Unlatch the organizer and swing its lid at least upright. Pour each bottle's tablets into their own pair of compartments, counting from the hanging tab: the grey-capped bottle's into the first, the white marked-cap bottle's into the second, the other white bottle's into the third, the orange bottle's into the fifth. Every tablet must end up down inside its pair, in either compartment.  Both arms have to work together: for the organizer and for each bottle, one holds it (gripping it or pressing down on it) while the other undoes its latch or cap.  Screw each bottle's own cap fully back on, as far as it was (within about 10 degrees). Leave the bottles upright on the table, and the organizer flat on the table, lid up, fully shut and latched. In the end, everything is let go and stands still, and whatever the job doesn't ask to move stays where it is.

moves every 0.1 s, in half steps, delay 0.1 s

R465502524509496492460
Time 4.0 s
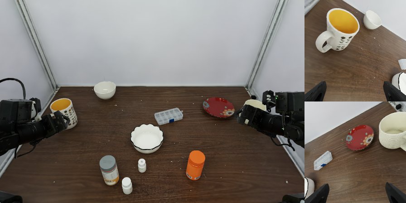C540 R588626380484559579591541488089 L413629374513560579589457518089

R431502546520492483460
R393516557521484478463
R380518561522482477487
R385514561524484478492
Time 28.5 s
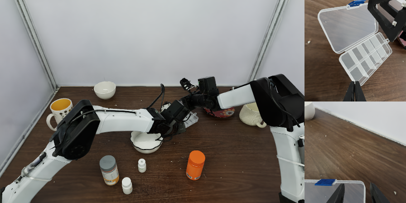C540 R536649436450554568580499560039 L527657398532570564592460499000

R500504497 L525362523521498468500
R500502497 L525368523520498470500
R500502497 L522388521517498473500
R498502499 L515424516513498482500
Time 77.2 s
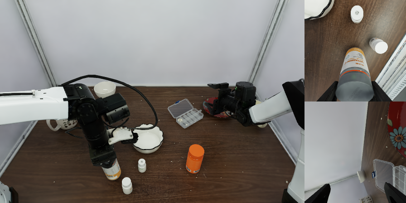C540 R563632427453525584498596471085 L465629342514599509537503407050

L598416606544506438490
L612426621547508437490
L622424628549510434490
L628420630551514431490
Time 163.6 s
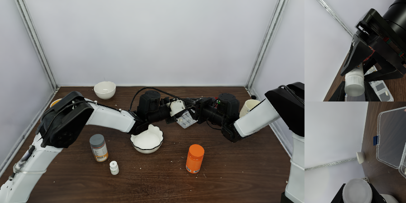C540 R538633412437516576499598479031 L535631406583515554525576440028

L495496496633518576490
L497496498599512558490
L497496498567508537490
L497498498534504518490
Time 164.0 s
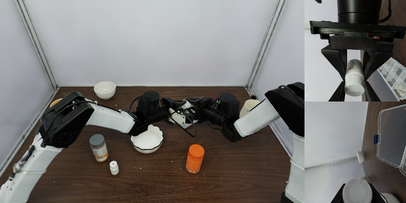C540 R537632412436515576499598479031 L534631405583513554498598479028

L498500496517502508490
R498506499 L498504496514502508490
R500506500 L498504496514502508490
R498506499 L498504496514502508490
R498506499 L498504496514502508490
R498506499 L498504496514502508490
R500506500 L498504496514502508490
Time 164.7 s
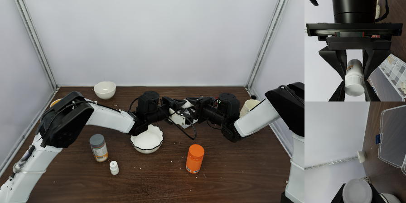C540 R537632412436514575499598480031 L534631405583513554498598480028

R500504500 L497502498514502508490
R500504500 L498502499514502508490
L498502499514502508490
L500500500510502507490
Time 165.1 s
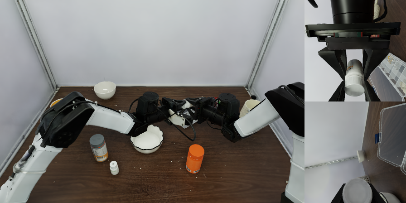C540 R537632412435515575499598480031 L534631405583512554497599483028

L500500500508500506490
L500500500505500504490
hold
hold
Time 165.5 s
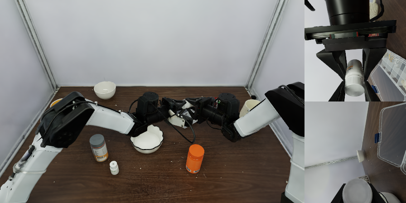C540 R537632412435515575499598479031 L534631405583512554494599487028

hold
hold
hold
R504500501500502500537
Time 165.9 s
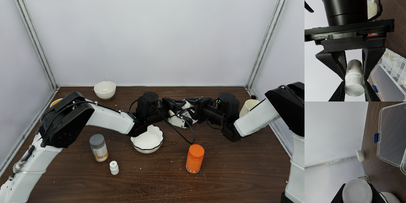C540 R537632412435516574499598479031 L534631405583512554493599488028

R504500501500502500537
R503498502503502500534
R512480511512508501500 L499498502489498492490
R517472518515512504500 L499498502487498490490
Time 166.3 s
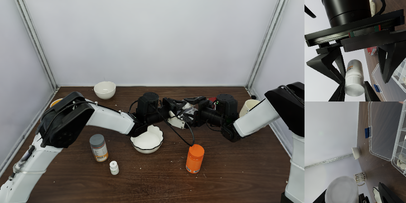C540 R535636409432521570502596472066 L534631405583512554490599493028

R515472516515512504500 L499498502487498490490
R514472515515510504500 L499498502489498492490
R538476526513514502500 L475528524480492503490
R559484534509518502500 L450558547475486517490
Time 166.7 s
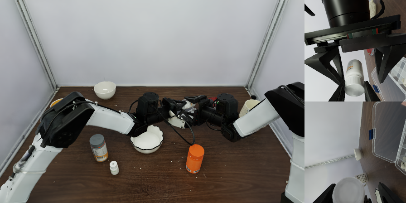C540 R536633411434517573500597477066 L534631405583512554492599489028

R571492535506518499500 L423540513465486537490
R575498536503520500500 L404512471461488553490
R555498526503516500500 L400478420456492562490
R544496521503512500500 L404470391456498567490
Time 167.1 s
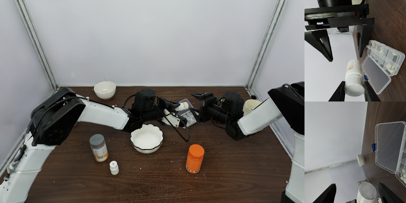C540 R546632416441516579497598478066 L524630403577533555478594474028

R523498509501506498500 L412492377455500571490
R508502503 L414536364449504579490
R504502501 L413568366448504583490
L408570369448504583490
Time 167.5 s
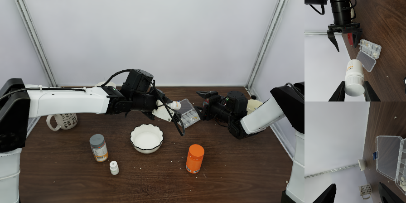C540 R549632417443516581496598479066 L515619385566559546456580460028

L404564371450502580490
L404554371451502576490
L408558372454500573490
L408564372455500571490
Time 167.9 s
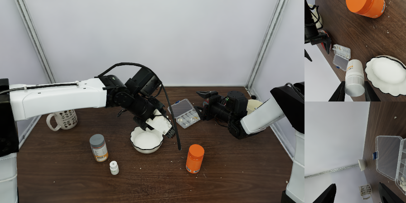C540 R549632417443516581497598479066 L508623370549581532436558450028

L415584380456500569490
L422602387457500568490
L435638417460498567490
L446670442463496567490
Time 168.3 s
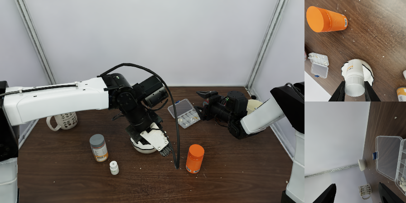C540 R549632417443516581497598479066 L500630352526595515423530444028

L458640466472496554490
L464594481480498537490
L471542486488498523490
L477518488491500516490
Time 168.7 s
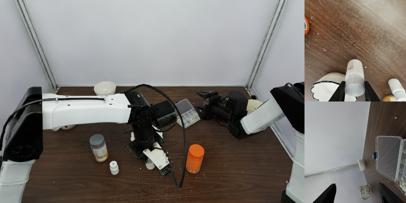C540 R549632417443516581497598479066 L497645349509599507420511441028

L477518488491500516490
L477518488491500516490
L477526488491500516490
L481536488491500516490
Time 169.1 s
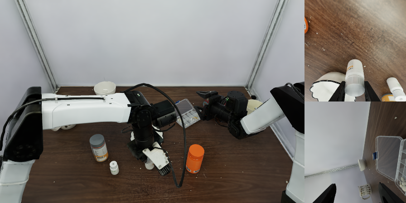C540 R549632417443516581497598479066 L496644348507600506420509441028

L484542491491500516490
L488540493492500514490
L490536493494500511490
L492534494494500511490
